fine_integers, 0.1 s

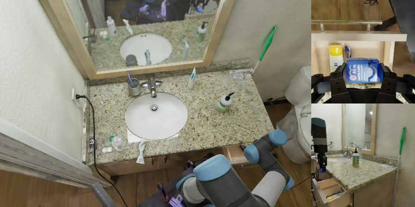R 450 67 52, 1 3 -100, -85 53 1, 47. Camera -154 208 1213, 29 35 -89, 77 -64 0
44987,6688,5244,-15058,27241,344,4741

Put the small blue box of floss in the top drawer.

45032,6782,3676,-15041,27250,361,756
